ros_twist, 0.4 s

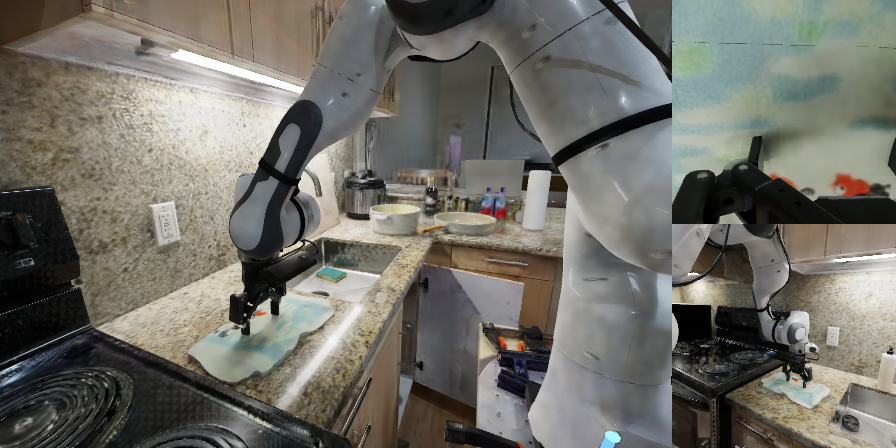R 582 -33 9, 6 0 -100, 9 100 0, 88. Camera 167 438 392, 41 -88 -24, -91 -42 -2

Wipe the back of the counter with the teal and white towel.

twist: {linear: {x: 0.075, y: 0.018, z: -0.013}, angular: {x: 0.00, y: -0.02, z: 0.04}}
gripper: {position: 0.088}
